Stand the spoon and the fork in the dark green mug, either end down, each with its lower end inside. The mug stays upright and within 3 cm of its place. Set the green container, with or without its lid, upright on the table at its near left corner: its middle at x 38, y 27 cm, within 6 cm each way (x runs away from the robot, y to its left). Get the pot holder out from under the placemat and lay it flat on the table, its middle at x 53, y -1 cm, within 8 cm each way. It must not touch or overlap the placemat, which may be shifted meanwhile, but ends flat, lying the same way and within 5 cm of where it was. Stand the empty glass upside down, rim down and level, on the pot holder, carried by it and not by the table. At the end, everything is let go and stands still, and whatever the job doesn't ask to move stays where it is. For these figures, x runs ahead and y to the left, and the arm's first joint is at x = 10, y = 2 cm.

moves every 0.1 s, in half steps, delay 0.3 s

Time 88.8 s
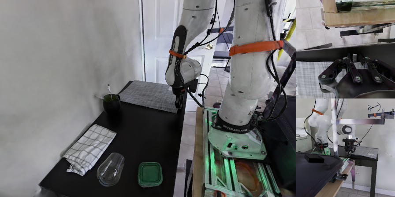C535 R545646424515599494464500407034e556480382

R501498498500498500466
R501498498500498500469
R501498498500500500478
R507494497499498497484
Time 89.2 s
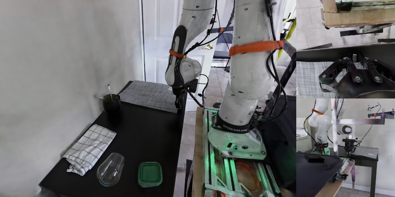C535 R545646424515599494464500407022e556480382

R511488498497498493484
R525474494495496485484
R533462490492496479490
R542446489489498472490
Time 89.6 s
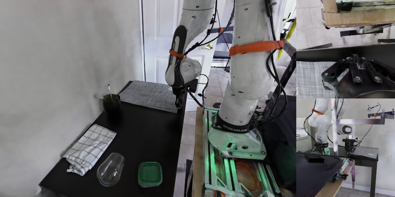C535 R546646424516599494465500406016e556480382

R550436489488498466490
R565428491487502461490
R574424492487502456490
R581422495488504455490
